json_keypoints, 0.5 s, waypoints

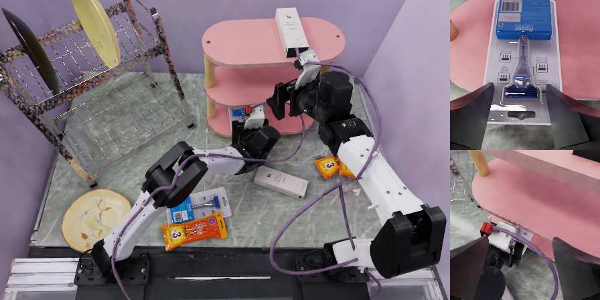R 401 -162 298, 83 49 -29, 51 -86 0, 80. L 455 -85 49, 94 9 -32, 9 -100 -2, 65. Camera -176 11 958, 52 -2 -85, -2 -100 1
{"right": {"points": [302.2, -220.9, 332.7, 375.9, -119.5, 298.7, 426.5, -205.3, 298.2]}, "left": {"points": [341.7, -95.8, 87.5, 458.7, -127.2, 48.2, 450.9, -42.2, 49.7]}}

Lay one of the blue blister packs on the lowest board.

{"right": {"points": [302.2, -220.9, 332.6, 375.9, -119.5, 298.5, 426.5, -205.3, 298.1]}, "left": {"points": [278.7, -85.5, 113.3, 394.4, -121.1, 73.1, 389.2, -34.9, 74.7]}}
